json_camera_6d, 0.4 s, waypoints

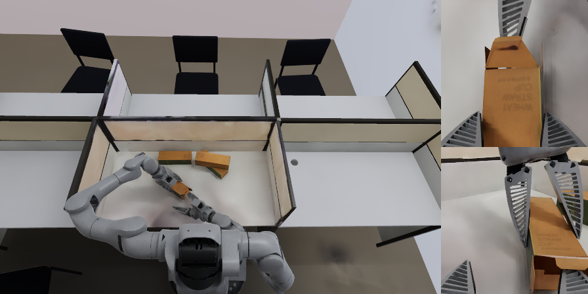R -231 306 1423, -77 -24 59, 56 -70 45, 104. L -264 231 1467, 30 48 82, -55 79 -26, 71. Camera 1434, 3 -52 -85
{"right": {"position": [-0.231, 0.306, 1.423], "rotation": [-0.307, -0.676, -0.669, 0.558, -0.698, 0.449], "gripper": 0.104}, "left": {"position": [-0.264, 0.231, 1.467], "rotation": [0.776, 0.378, -0.505, -0.553, 0.793, -0.256], "gripper": 0.071}}

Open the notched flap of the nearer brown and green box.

{"right": {"position": [-0.244, 0.302, 1.436], "rotation": [-0.310, -0.678, -0.666, 0.562, -0.696, 0.446], "gripper": 0.088}, "left": {"position": [-0.264, 0.231, 1.467], "rotation": [0.776, 0.377, -0.505, -0.552, 0.793, -0.257], "gripper": 0.066}}
